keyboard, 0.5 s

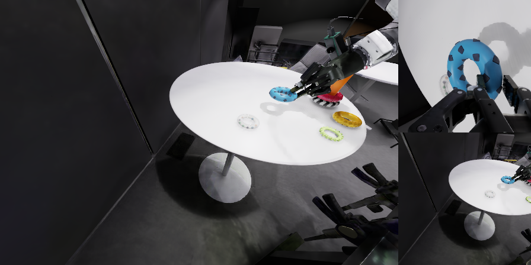R 381 239 445, -68 73 8, 73 68 -11, 29. Camera 328, 1 73 69, 100 -1 0

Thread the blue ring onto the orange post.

> d85 r99 w28 q6 x29
